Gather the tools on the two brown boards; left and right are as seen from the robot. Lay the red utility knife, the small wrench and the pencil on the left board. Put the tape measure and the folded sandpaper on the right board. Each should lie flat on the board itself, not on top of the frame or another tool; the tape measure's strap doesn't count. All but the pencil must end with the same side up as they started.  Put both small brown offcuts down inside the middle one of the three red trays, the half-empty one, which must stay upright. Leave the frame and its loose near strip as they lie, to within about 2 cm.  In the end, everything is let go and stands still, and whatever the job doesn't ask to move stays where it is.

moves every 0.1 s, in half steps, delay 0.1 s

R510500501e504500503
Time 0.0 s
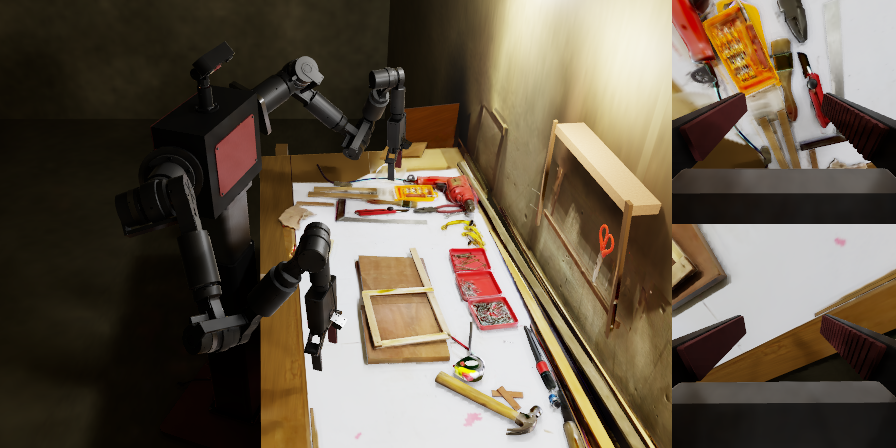C534 R498789528504600499464500407088e444758521 L555788747501600498467498406087e527762785

R544498506505500495500e517496510 L498504502
R581500514510500489500e529492522 L497504504
R614502521512500486500e544488533 L498502502
R640504524510500483500e555482542
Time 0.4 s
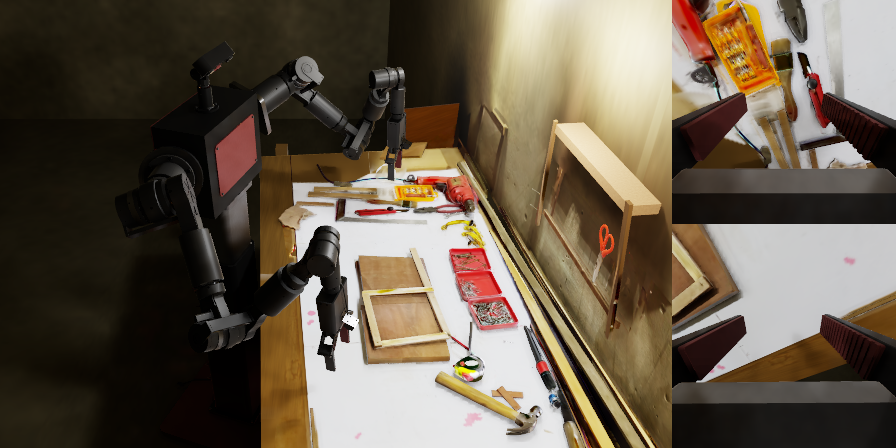C534 R509790530509600503465506407088e448757524 L555788747501600498467498406087e527762785

R656506529510498483500e562474549
R663508534507494483500e567466556
R662512538502492484500e568460562
R656516541498490488500e565454564
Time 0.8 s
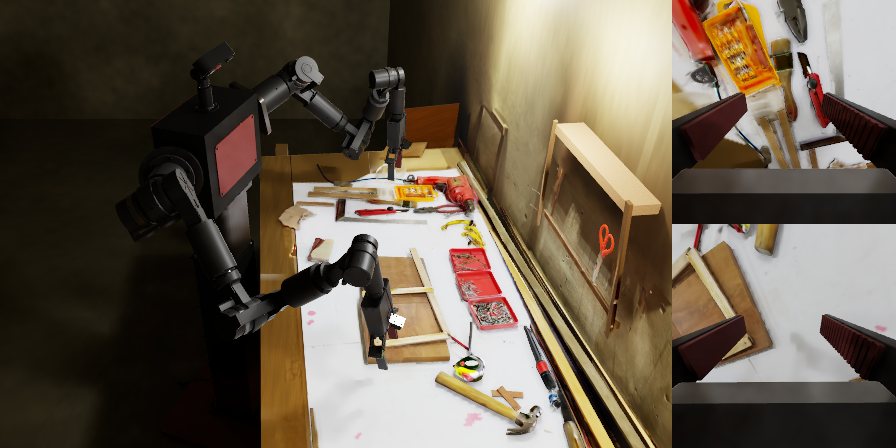C534 R542793535521597508470515406088e460752534 L555788747501600498467498406087e527762785

R643518545494488489500e561448565
R627516547488486488500e553448564
R611512544485484490500e546448559
R593508542485482492500e541448554
